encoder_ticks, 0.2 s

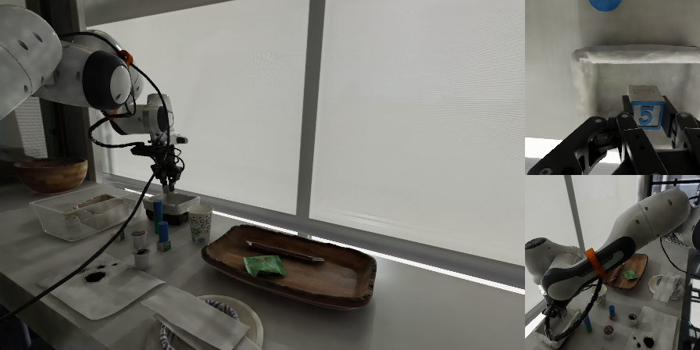R joints 21 53 11 -63 -13 119 26, 700 363 143, 8 0 -100, -12 99 -1, 30. Camera 0 -457 445, 84 48 -23, 50 -86 4
2291,2647,2170,1330,1899,3403,2347,30

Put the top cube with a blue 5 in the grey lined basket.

2294,2673,2170,1363,1899,3403,2342,0
